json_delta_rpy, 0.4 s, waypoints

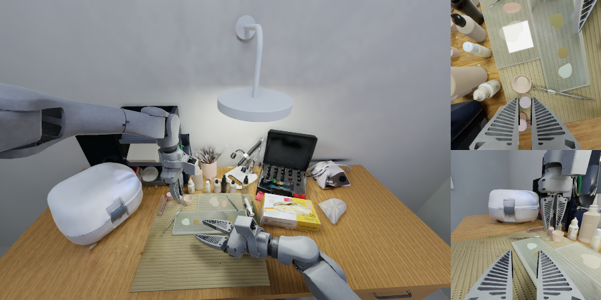R 268 101 39, 37 90 -24, 92 -38 0, 50. L 418 215 46, 0 0 -100, -98 19 0, 23. Base. Camera -113 26 637, 83 -1 -56, 0 -100 1

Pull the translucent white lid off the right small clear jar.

{"right": {"position": {"x": 0.1, "y": -0.1, "z": 0.0}, "grip": 0.41}, "left": {"position": {"x": -6.3, "y": -1.8, "z": 24.3}, "rotation": {"roll": 0.1, "pitch": 0.2, "yaw": -0.1}, "grip": 0.13}, "base": {"forward": -0.1, "left": 0.0, "turn_left": 0.0}}
